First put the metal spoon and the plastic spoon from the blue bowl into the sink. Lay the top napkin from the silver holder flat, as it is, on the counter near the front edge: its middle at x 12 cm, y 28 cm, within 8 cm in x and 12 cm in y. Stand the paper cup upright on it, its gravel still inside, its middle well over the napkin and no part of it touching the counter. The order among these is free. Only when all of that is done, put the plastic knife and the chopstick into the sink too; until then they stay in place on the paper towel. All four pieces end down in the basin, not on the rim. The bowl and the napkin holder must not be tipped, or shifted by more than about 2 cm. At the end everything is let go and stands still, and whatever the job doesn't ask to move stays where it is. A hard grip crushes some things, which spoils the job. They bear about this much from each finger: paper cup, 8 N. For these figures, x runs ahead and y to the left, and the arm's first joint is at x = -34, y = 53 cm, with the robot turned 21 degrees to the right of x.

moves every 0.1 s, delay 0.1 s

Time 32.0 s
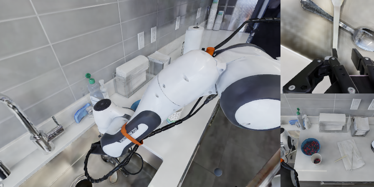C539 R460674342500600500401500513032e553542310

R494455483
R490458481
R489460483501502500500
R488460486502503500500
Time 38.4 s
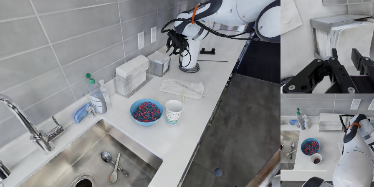C539 R547604484460585535437447558032e603523350

R502510521
R502509521
R502509520
R502508517
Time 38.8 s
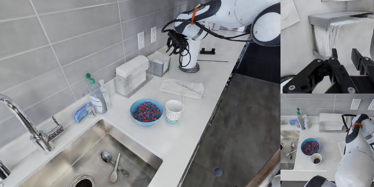C539 R547604487460585535438447558032e603526352

R501508514
R500508512
R500508510
R500507510
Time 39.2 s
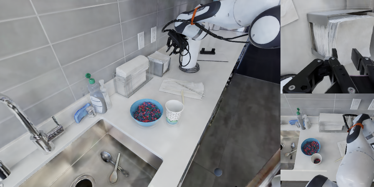C539 R548605489460585535438447557032e603528353

R501507508
R501505507
R501503504
R501500502
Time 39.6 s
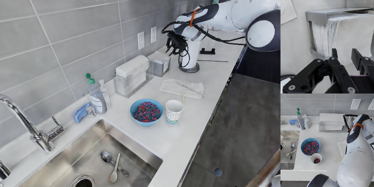C539 R547607490460584536438446557032e603531354

R501499501
R502498500
R502499499
R502500498
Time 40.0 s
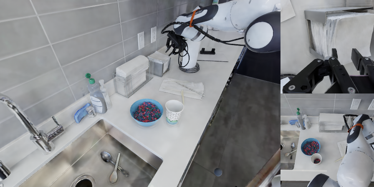C539 R547606491460584536438446557032e603532354

R501500498
R501500498
R501500498
R500500498
R500500498
R498509502
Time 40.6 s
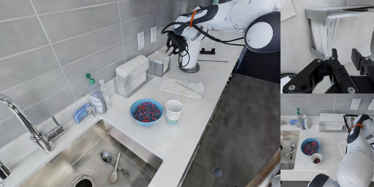C539 R548606491460584536438446557032e603532355

R496515505
R495520508
R494519510
R493517512
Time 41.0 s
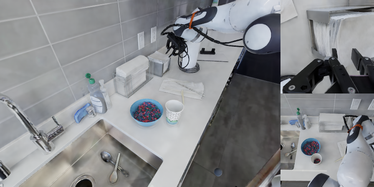C539 R548610491461585535438447558032e602533355

R492514512
R492511512
R493508510
R493507510
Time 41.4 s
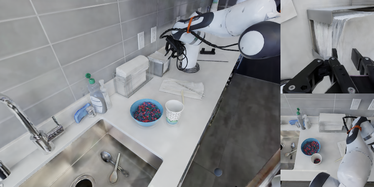C539 R546614493461585535438447558032e602538357

R494507509
R494506508
R495506508
R495505507
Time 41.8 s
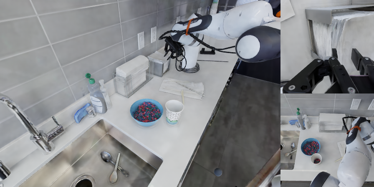C539 R545616494461585536438447557032e601541358

R496504506
R497503505
R497502505
R498501504
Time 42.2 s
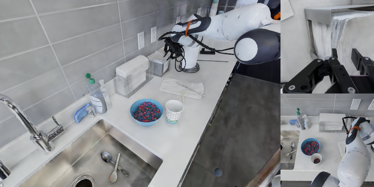C539 R545617495461585536438447557032e601543358

R498501504
R498501503
R498501503
R499501503
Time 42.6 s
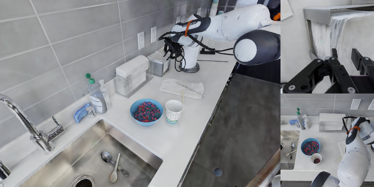C539 R544617495461585536438447557032e601543358

R499500502
hold
hold
hold
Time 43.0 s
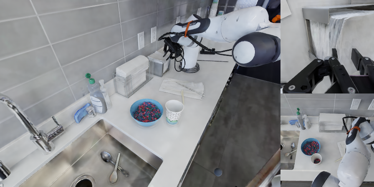C539 R544617496460584536438446557032e601545359

R501500499500500501468
R501500499500500501468
R501500499500500501471
R501500499500500501482
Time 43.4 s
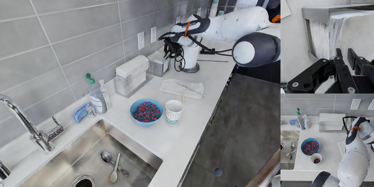C539 R544617496460584536438446557013e601545359

R501500499500500501491
R501500499500500501491
R501500499500500501491
hold
hold
